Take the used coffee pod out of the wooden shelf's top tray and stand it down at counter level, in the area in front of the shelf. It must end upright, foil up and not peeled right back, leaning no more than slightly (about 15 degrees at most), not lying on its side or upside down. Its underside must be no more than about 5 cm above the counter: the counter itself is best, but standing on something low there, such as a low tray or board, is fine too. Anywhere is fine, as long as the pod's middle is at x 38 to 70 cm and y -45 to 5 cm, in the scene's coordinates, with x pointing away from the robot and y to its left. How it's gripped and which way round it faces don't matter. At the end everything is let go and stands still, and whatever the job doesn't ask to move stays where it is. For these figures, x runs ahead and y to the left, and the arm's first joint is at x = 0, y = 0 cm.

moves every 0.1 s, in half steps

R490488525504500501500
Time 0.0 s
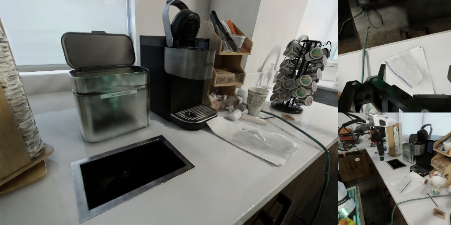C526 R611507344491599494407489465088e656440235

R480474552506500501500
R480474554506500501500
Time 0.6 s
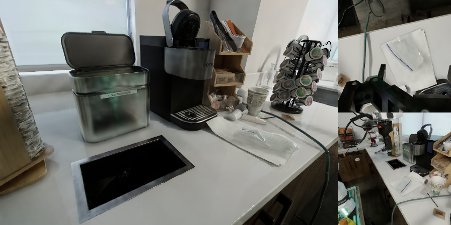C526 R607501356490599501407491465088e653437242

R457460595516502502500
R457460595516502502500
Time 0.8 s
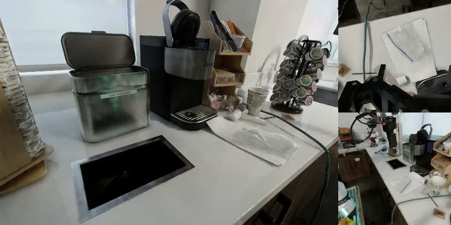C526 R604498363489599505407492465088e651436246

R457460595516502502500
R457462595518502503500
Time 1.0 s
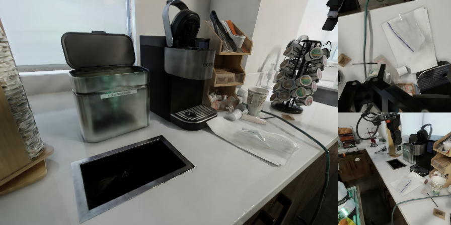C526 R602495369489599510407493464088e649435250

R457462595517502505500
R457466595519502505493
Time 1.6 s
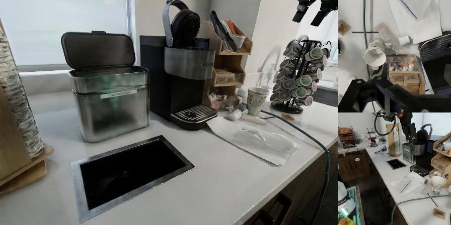C526 R594489389486596525407495465081e644433260

R459474597520504503500
R459476599520504503493
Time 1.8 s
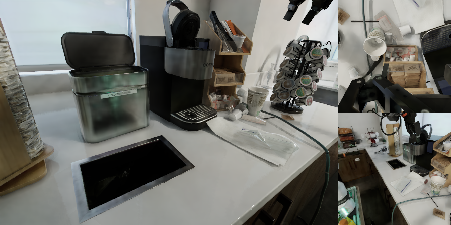C526 R592488396485594529406496465081e642432264

R458476601520504503493
R459478599520504503494
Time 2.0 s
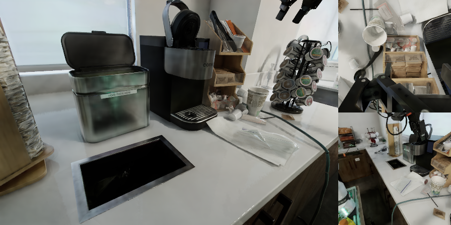C526 R589486403484593534406496465074e640432267

R458482601518502503500
R458484601518502501500
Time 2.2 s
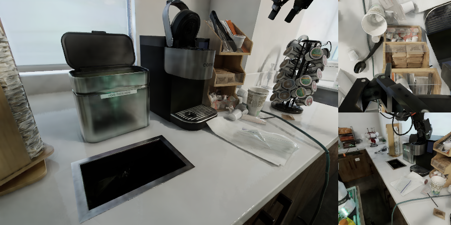C526 R587485409483591538406497465074e638432272

R458486601518502501500
R458490603516502502493
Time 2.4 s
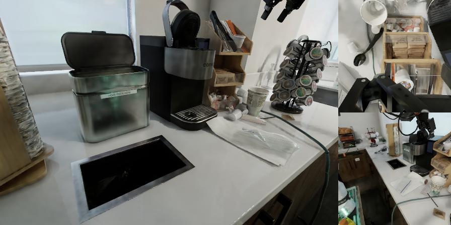C526 R584485416483589542406498465074e635433276

R459492599516504502493
R461494593514504502494
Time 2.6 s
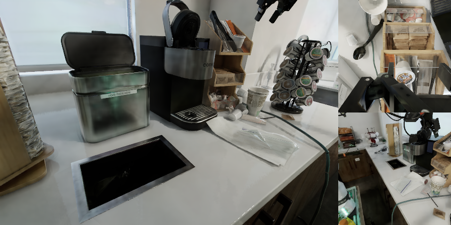C526 R581485423482587545406499466067e633434281

R468494576510502502500
R474494565508502501500
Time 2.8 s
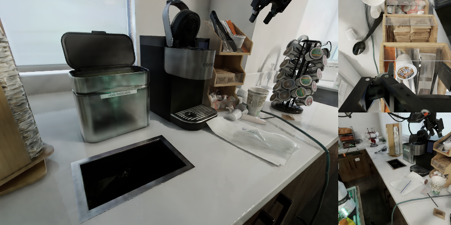C526 R579485428483586547406500466067e631435285

R477494555
R481492548
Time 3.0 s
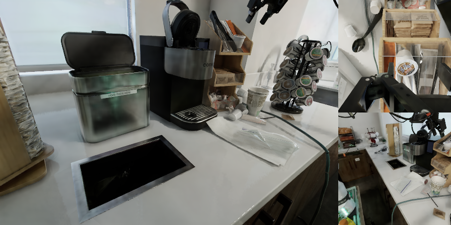C526 R578486431483586548406500466067e629436287

R483494542
R486494536
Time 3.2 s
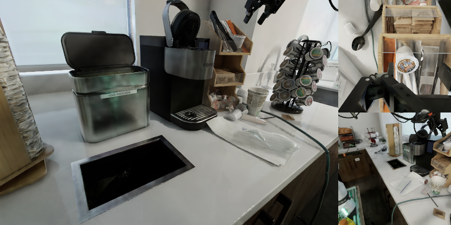C526 R577486433483586549406501466067e628437290

R487494532
R489494531
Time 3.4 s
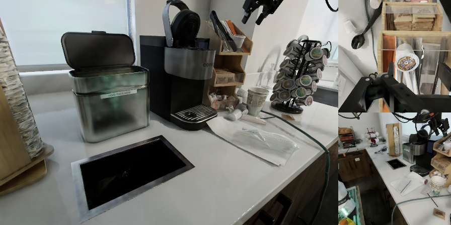C526 R576486435483586549406501466067e627437291

R490494529
R492496527
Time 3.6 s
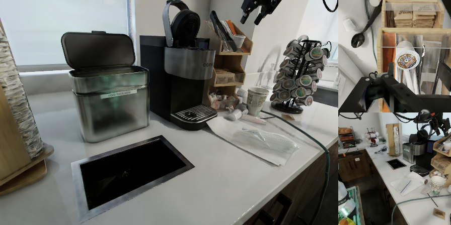C526 R575486437483585549406501466067e627438293

R493496519
R496496514
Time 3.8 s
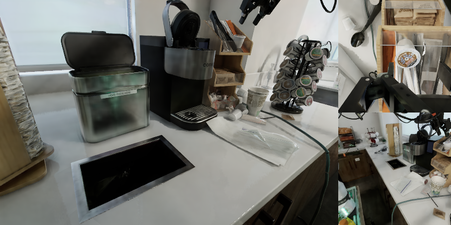C526 R575486438483585549406501466067e626438294

R499494508
R499494506
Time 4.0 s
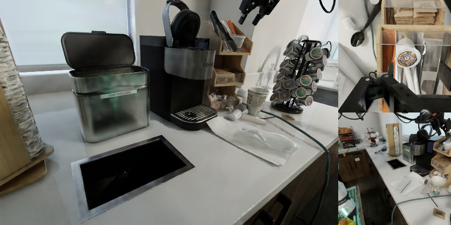C526 R575486439483585550406501466067e626439294

R499494504
R502494502
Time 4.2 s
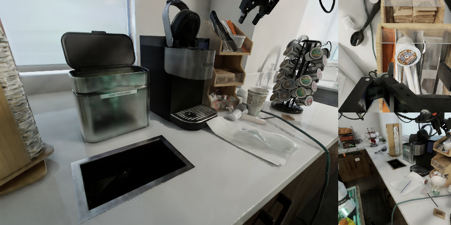C526 R575485439483585550406500467067e626439294

R502498500
hold
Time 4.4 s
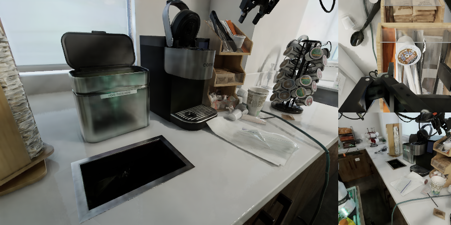C526 R575485439482585549406500467067e626439295

hold
hold
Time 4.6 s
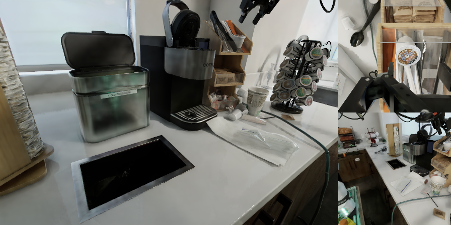C526 R575485439482585549406500467067e626439295

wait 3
R498522516505500495500
R493546529508500489500
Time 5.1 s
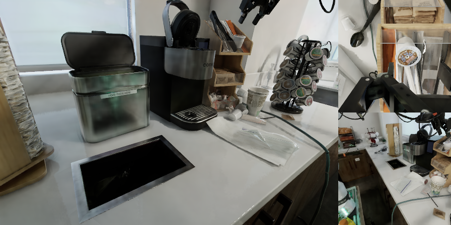C526 R575486440483585549406500467067e625439295

R491564543510500487500
R488574551510500487500
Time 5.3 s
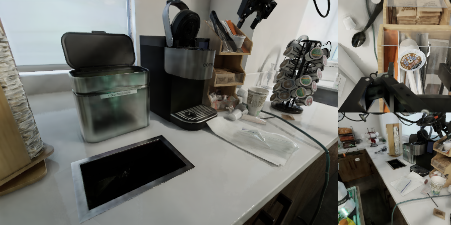C526 R575491442485585550406503466067e624440298

R487564545509500491500
R488550539509500495500
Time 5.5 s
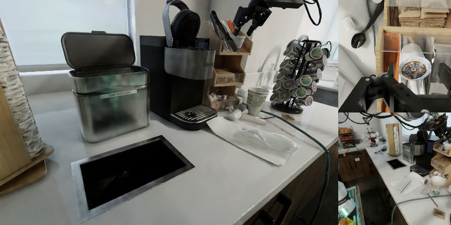C526 R574497445486585550406505466067e623442300

R492524527509502497500
R495506517507502497500
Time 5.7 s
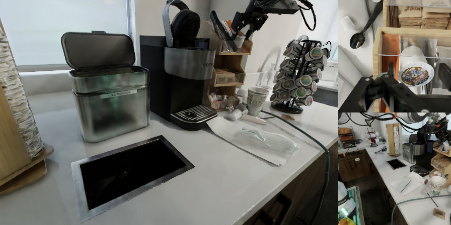C526 R573500447486585551406505466067e622443302

R498494510506502499500
R501490506506502499500
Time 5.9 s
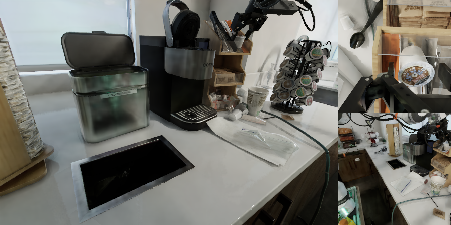C526 R573500447486585551406505466067e622443302

R501492506506502499500
R501494504
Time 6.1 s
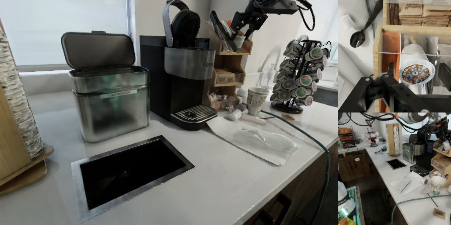C526 R573500448487585552406506466067e622443302

R502496502505502497460
R500498500502500498460
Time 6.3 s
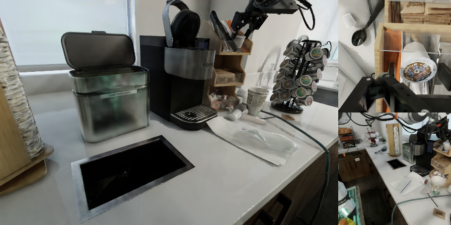C526 R573499448487584553406507467060e622443302

R498500498502500498460
R498502498500500500460
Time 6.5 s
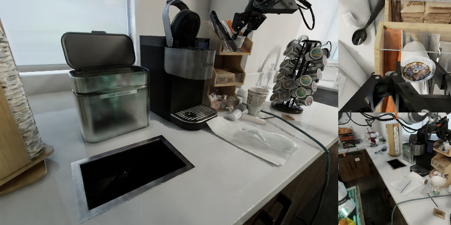C526 R573499448488584553406507467049e622443302

R501502496500500500460
R501504496500500500460
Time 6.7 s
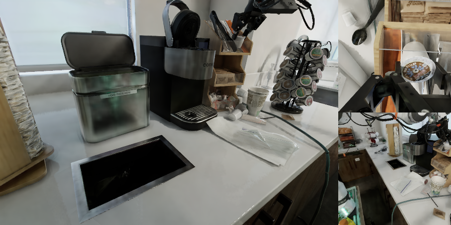C526 R573499448488584553406507467049e621443302

R501504496500500500460
R501502496
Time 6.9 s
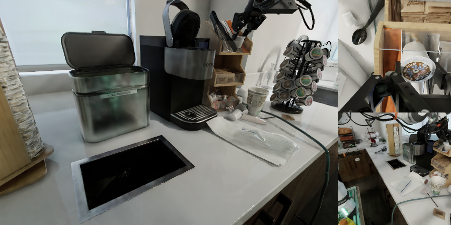C526 R573499449488584553406507467049e621443302

R501502496
R501502496
R501502496
R501486496
R501470494
R504442488
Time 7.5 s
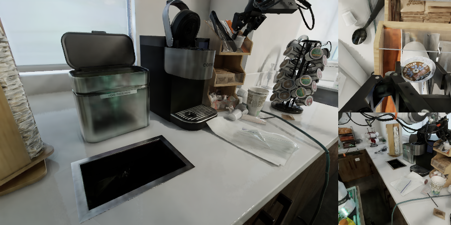C526 R573498448487583554406507467049e622443302

R506418485
R513408468
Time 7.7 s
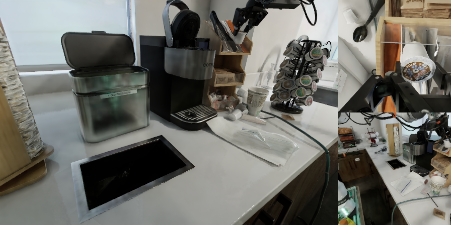C526 R573493448487583554406507467049e622442301

R517410454
R514436460
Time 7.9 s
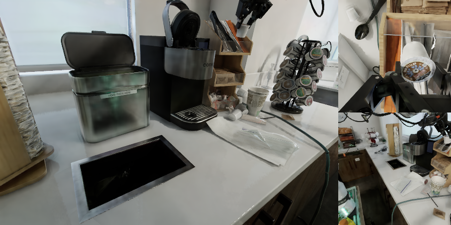C526 R574487445487583554406507467049e623441298

R510462471
R507486483
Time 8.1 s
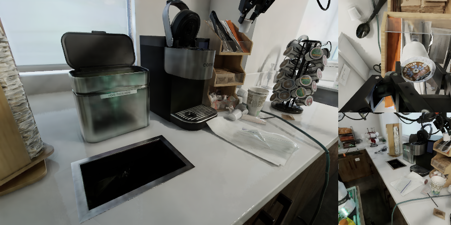C526 R575484443487583554406507467049e624440296

R504498488
R503500494
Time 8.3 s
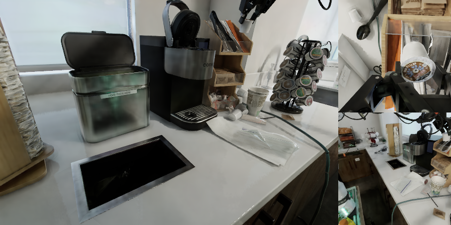C526 R575484443487583554406507467049e624440296

R501496496
R500494498
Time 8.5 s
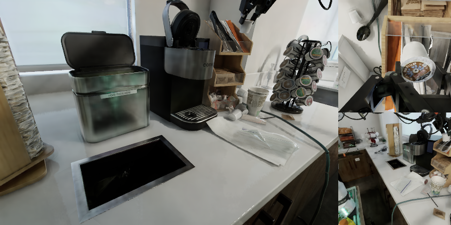C526 R575485442488584553406507467049e625439296

R500494498
R500494500
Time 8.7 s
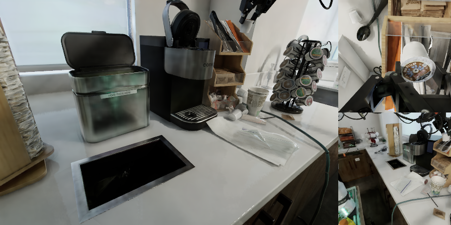C526 R575484442488584553406507467049e625439296

R500496500
hold
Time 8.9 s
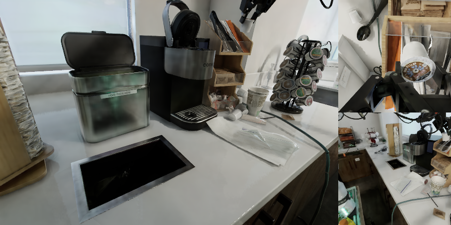C526 R575484442488584553406507467049e625439296

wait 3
R519502481
R541506460
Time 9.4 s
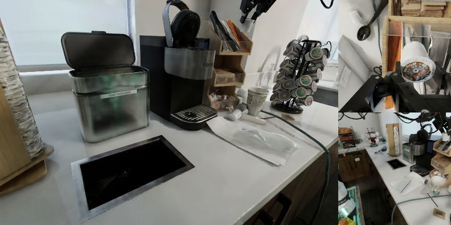C526 R576484441488584553406507467049e625439295

R551506447
R564514437
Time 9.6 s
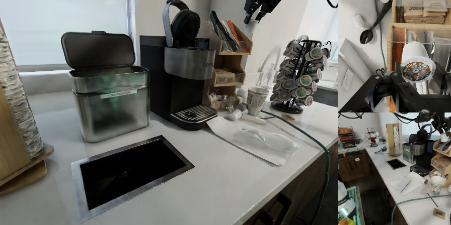C526 R580484438489585552405507468049e627438292

R571520432500498500490
R575528431
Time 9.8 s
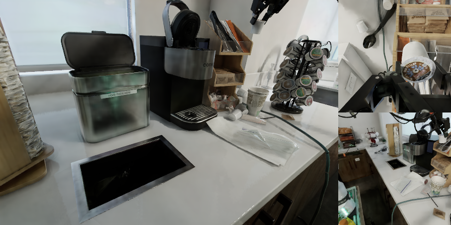C526 R585485434489585551405507469049e630436288

R556524448
R558530452502494500490
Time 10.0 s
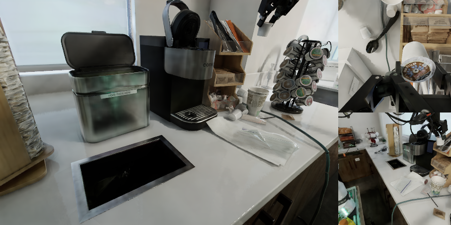C526 R589487430489586551405507469049e632434283

R562536455500494500490
R570542452
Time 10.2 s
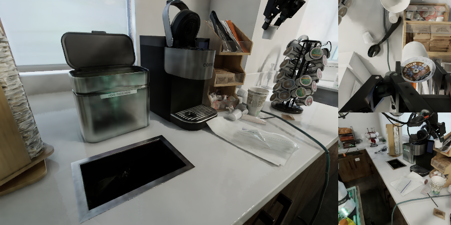C526 R594490427490586549405507469049e634434280

R554532464500496502490
R552534463
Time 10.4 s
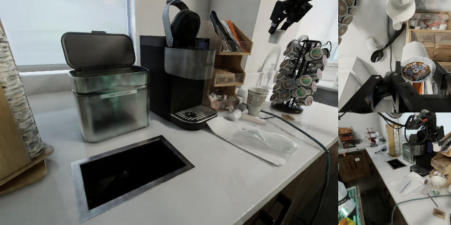C526 R599493424490587548405507469049e636433278

R554540464500494502490
R560548463498494502490
